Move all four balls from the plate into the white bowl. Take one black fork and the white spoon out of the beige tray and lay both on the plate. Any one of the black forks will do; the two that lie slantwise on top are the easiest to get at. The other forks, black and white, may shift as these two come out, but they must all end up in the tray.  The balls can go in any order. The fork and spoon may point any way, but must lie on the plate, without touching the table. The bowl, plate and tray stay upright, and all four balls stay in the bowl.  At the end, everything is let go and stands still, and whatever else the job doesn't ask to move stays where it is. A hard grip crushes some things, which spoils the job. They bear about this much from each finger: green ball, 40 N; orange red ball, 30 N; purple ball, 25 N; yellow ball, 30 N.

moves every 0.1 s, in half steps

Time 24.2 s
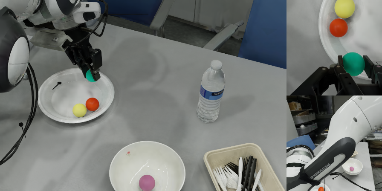C545 R466690457526595483426531560039e434582358

R484484481494502504500
R485484483494502504500
R487486487
R491492491
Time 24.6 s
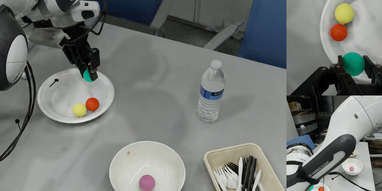C545 R465688456524595480427531561039e434582357

R496498494
R500502496
R502504496
R504504498
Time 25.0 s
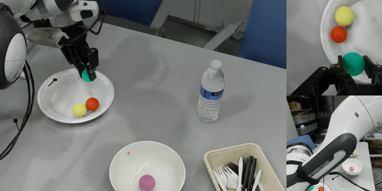C545 R464687455524595480426531560039e434581357

hold
R504500502
R504498504
R504498504
R504500502
hold
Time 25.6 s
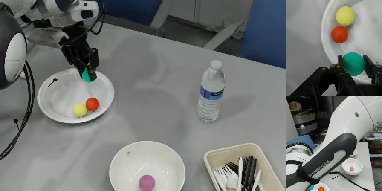C545 R464687455524595479426531560039e434581357

hold
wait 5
R498486502
R496470500504498502500
R510454471504500506500
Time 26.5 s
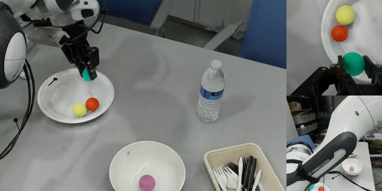C545 R464686455523595481426530560039e434579356

R525444440507500508500
R550454392507500509500
R567466356509500511500
R573480332509500513500
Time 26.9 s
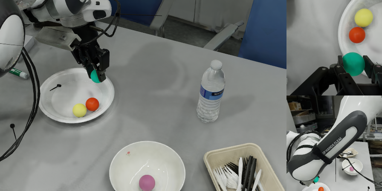C545 R471681447520597484425526561039e438568350

R570486318509498515500
R564488316509498515500
R558488321511498515500
R555488327511498515500
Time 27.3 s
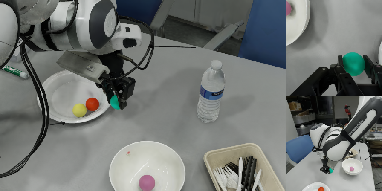C545 R486681422513599489424517563039e444553334

R555486335513496513500
R556486339513496513500
R558486345513496513500
R557494359511496513500
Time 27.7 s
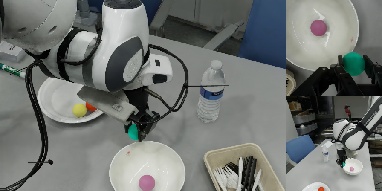C545 R499681394504600495423506564039e447543319

R556504373511496511500
R544530418509496507500
R533554459506496504500
R518570501504496502500
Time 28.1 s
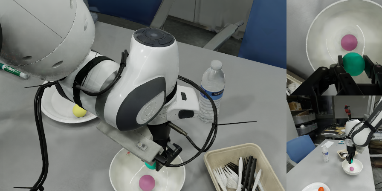C545 R508685378501600499423501564039e450541313

R512580527
R511572537
R515560537
R517538535
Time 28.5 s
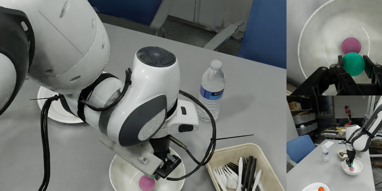C545 R508693379499600500424499564039e454545316

R516522531
R512514525498496498513
R508512523498496498513
R508510519498496498511
